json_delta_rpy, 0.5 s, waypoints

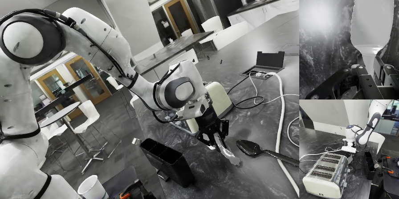R 539 5 31, -6 -12 -99, 100 -6 -5, 22. Camera 333 -548 505, 12 95 -30, 83 -26 -49

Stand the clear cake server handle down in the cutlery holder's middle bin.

{"arm": {"position": {"x": -17.5, "y": -1.5, "z": 75.2}, "rotation": {"roll": 16.3, "pitch": 10.6, "yaw": 21.3}, "grip": 0.01}}
